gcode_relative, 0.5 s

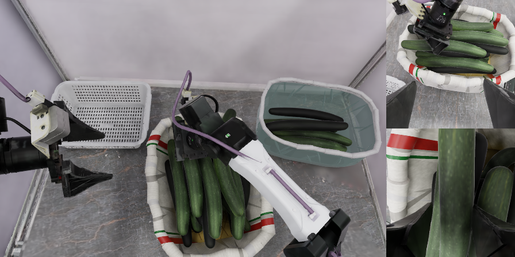R 376 35 210, 41 38 -83, 28 -92 -28, 48. L 279 191 414, 29 -90 -31, -95 -31 2, 87. Camera 70 20 888, 49 -1 -87, 0 -100 1

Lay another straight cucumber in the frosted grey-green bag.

T1 G91 G1 X-0.1 Y0.2 Z-0.6 A-0.2 B0.3 C0.1 S48.6
